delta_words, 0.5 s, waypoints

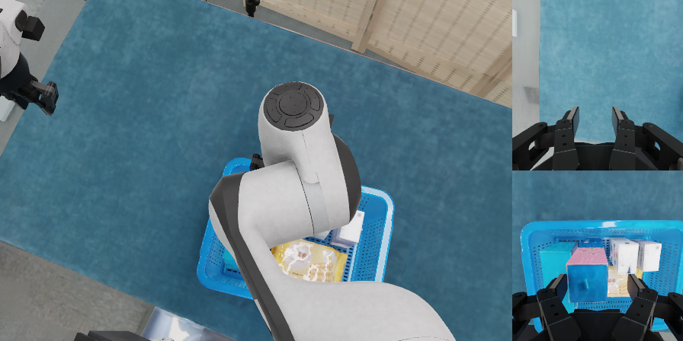R 64 858 243, 7 100 -1, 97 -7 -25, 70. L -383 804 376, 1 100 -1, 97 -1 -24, 40. Camera 1090, 0 95 30, 100 0 0

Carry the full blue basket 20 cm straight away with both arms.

R right 116 up 10 near 58 tipaway 3 ccw 1 tipleft 15 close 30 L right 164 down 67 near 70 tipnear 3 tipright 13 close 1
